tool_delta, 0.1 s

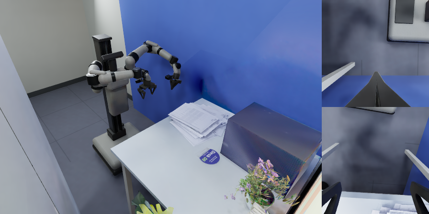R -100 800 1326, 0 100 -1, 68 1 73, 89. L 94 850 1519, -30 91 -28, -67 1 74, 0. Base. Camera 933, 0 56 83, 100 0 0

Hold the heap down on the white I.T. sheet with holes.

R500500500500500500499 L500500500500500500500 B510502500
